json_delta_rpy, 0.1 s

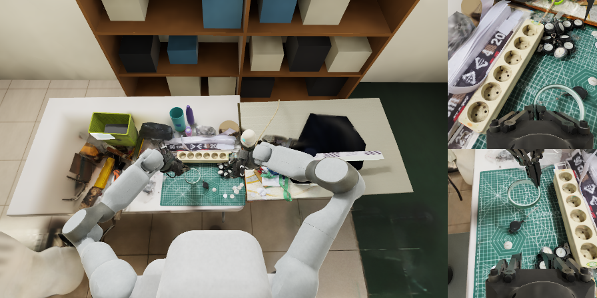R 503 -76 112, 4 51 -86, 100 -9 -1, 38. L 543 114 69, 23 -48 -85, -90 -43 0, 6. Camera 59 -45 1292, 44 -2 -90, -1 -100 1

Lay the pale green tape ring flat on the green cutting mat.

{"right": {"position": {"x": 0.5, "y": -4.5, "z": -0.4}, "rotation": {"roll": -0.1, "pitch": 0.0, "yaw": -0.5}, "grip": 0.44}, "left": {"position": {"x": -4.1, "y": 12.6, "z": -2.7}, "rotation": {"roll": 0.2, "pitch": 0.3, "yaw": 2.4}, "grip": 0.00}}
